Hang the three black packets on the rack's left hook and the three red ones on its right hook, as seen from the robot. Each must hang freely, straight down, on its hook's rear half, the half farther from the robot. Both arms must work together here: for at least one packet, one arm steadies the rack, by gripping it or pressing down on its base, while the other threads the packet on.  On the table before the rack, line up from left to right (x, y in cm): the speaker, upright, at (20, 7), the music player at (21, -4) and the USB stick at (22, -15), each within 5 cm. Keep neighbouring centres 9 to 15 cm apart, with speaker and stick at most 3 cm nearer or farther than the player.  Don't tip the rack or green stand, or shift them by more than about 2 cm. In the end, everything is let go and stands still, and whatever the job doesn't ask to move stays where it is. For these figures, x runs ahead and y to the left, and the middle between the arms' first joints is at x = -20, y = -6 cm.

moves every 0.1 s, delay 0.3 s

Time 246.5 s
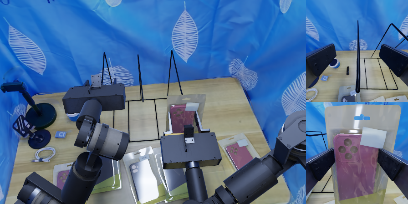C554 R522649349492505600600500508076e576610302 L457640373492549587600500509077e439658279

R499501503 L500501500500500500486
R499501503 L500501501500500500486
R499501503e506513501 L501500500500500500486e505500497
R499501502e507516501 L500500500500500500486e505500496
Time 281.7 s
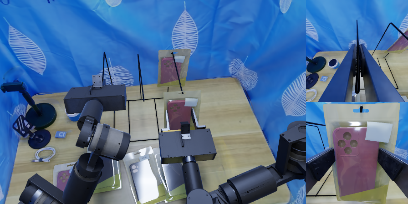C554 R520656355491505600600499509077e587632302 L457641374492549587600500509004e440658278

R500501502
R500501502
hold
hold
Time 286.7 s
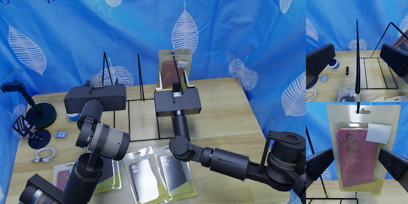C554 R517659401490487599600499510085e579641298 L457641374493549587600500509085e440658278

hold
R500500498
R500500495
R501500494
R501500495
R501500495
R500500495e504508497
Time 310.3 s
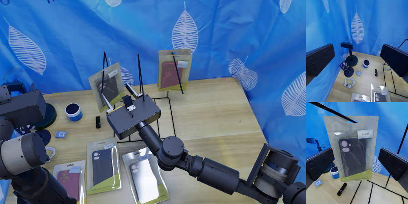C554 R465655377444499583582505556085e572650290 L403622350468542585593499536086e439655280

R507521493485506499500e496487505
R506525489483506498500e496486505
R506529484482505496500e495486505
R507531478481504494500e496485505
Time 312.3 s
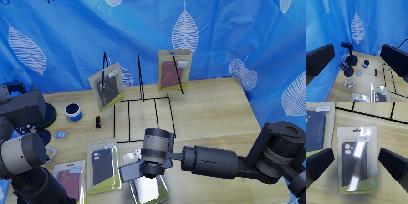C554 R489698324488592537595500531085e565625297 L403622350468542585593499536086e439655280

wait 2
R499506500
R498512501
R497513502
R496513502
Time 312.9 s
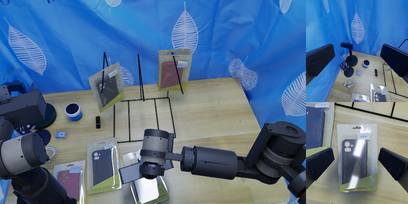C554 R489698323488592536595500532085e565626297 L403622350468542585593499536086e439655280

R496514501500501500500
R498509500e497512495
R499509499e499514496
R500513500
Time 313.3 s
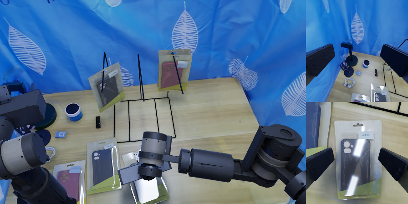C554 R488703324489593536595499532085e564628296 L403622350468542585593499536086e439655280

R500514500
R500510500
R500506500
R500505500
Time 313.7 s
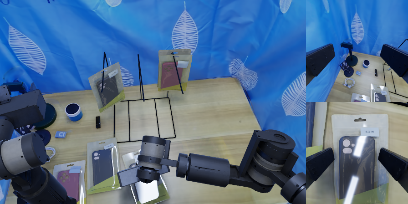C554 R487708324489593536595500531085e563632295 L403622350468542585593499536086e439655280

R500503499500500500493e500508497
R500501499500500500493e500507498
R500501499500500500486
R500500500500500500486
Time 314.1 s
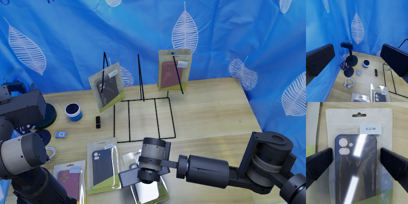C554 R487711324489592536595499531083e563634294 L403622350468542585593499536086e439655280

R500500500500500500486
R500500500500500500493
R500500500500500500493
R500494500500500500493
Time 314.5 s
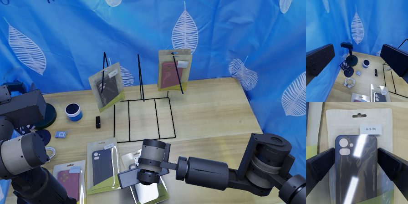C554 R486711324488592537595500532074e563635293 L403622350468542585593499536086e439655280

R500488500
R501486500
R500486500
R500486501
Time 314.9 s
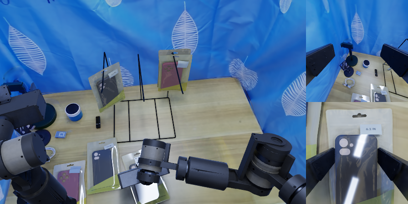C554 R487710324489592537595499531074e563635294 L403622350468542585593499536086e439655280

R500486501
R500485500e499500500
R500489500e499502499
R500496500
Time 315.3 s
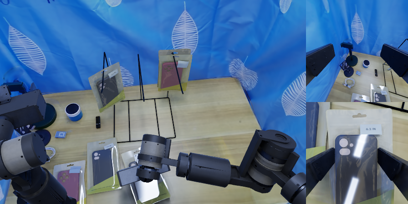C554 R487704324489592537595499531074e563632295 L403622350468542585593499536086e439655280

hold
hold
hold
R499499502501499500490e501501500
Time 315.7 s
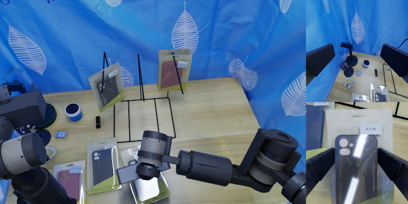C554 R487700324489592537595499531074e563632295 L403622350468542585593499536086e439655280

R496496505505497502490e503505500
R493491509510495504490e507510500
R490485513514493505490e509515499
R487477514517492507490e511518498
R486469514520493509490e513520497
R486461512521493511490e514522496
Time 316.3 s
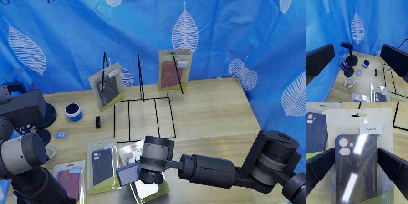C554 R485697326483588545593499537074e565635295 L403622350468542585593499536086e439655280

R488454509521494512490e515523495
R493450507520496513490e514521494
R498450504518497513490e513519494
R502455502515499511490e511516494
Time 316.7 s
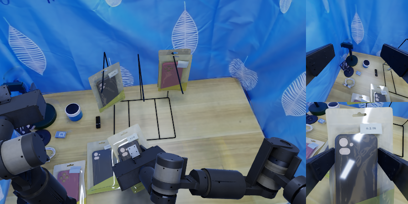C554 R479682331465567565588500547074e570643293 L403622350468542585593499536086e439655280

R503464500512500508490e507512495
R502478500507500505490e505507497
R501492500502500502490e503503499
hold
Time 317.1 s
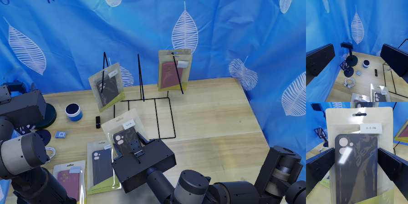C554 R477662333453542578586503551074e575651291 L403622350468542585593499536086e439655280

hold
hold
hold
R499499503501500501490e502502499
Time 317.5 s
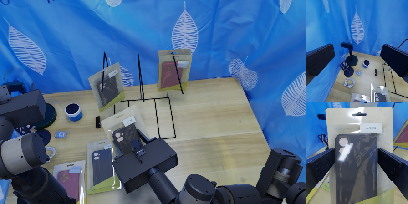C554 R478659332452537579586504551074e576652290 L403622350468542585593499536086e439655280

R495495512504501505490e503506497
R491491521508501508490e504511493
R489489526512500509490e505516490
R488489525514499509490e506518487
R488493520515497508490e505519486
R487498512515495505490e506518485
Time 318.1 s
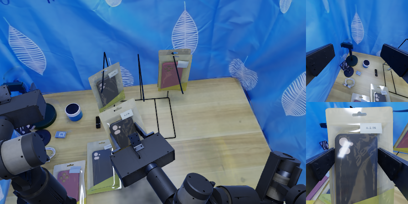C554 R475655338449526582586507551074e577656288 L403622350468542585593499536086e439655280

R487503505514495502490e504515486
R489506500510495500490e503512489
R492505497506496499490e503507493
R497502499e501503497
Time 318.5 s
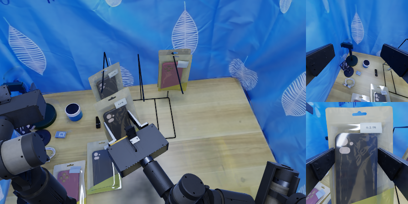C554 R469652346444502582582504556074e579663283 L403622350468542585593499536086e439655280

hold
hold
hold
hold
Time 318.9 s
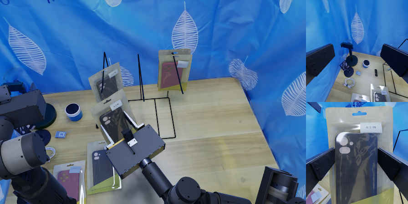C554 R467654346440496580580500560074e580666280 L403622350468542585593499536086e439655280

R498500502
R496499505
R496499506
R496498505
R496499504
R496499504
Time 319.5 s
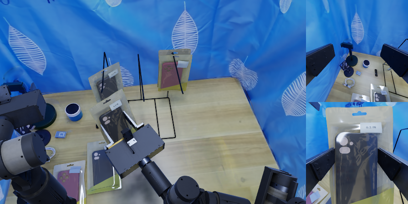C554 R466655347440497580580499560074e579665280 L403622350468542585593499536086e439655280

R497499504
R498499503
R498499503
R498499503
